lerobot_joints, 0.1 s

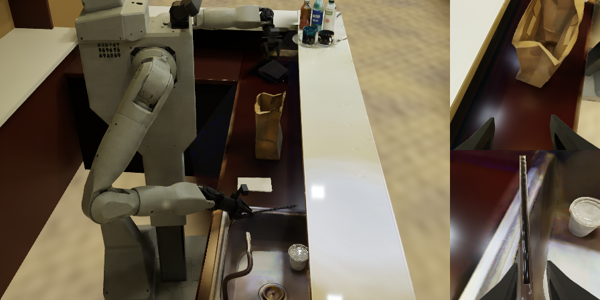R joints 36 -35 20 114 -27 -8 -22, 342 -210 194, 84 12 -53, 15 -99 0, 26. L joints 20 78 -19 -81 34 0 88, 524 522 547, 9 -70 -71, -99 -12 0, 50. Torso joints -199. Base. Head -6 57. Camera 148 -1655 1495, 5 82 -56, 100 -6 0
{"right_j1.pos": 35.6, "right_j2.pos": -34.8, "right_j3.pos": 19.7, "right_j4.pos": 114.0, "right_j5.pos": -27.2, "right_j6.pos": -8.1, "right_j7.pos": -21.6, "right_grip.pos": 29, "left_j1.pos": 19.8, "left_j2.pos": 78.5, "left_j3.pos": -19.0, "left_j4.pos": -80.9, "left_j5.pos": 33.7, "left_j6.pos": 0.5, "left_j7.pos": 87.8, "left_grip.pos": 56, "t1.pos": -198.6, "forward.pos": 0.0, "left.pos": 0.0, "turn_left.pos": 0.0, "pan.pos": -6.0, "tilt.pos": 57.5}

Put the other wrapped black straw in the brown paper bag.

{"right_j1.pos": 35.3, "right_j2.pos": -34.6, "right_j3.pos": 20.0, "right_j4.pos": 113.3, "right_j5.pos": -27.1, "right_j6.pos": -7.6, "right_j7.pos": -21.6, "right_grip.pos": 29, "left_j1.pos": 19.8, "left_j2.pos": 78.5, "left_j3.pos": -19.0, "left_j4.pos": -80.9, "left_j5.pos": 33.7, "left_j6.pos": 0.5, "left_j7.pos": 87.8, "left_grip.pos": 55, "t1.pos": -198.6, "forward.pos": 0.0, "left.pos": 0.0, "turn_left.pos": 0.0, "pan.pos": -6.0, "tilt.pos": 57.5}
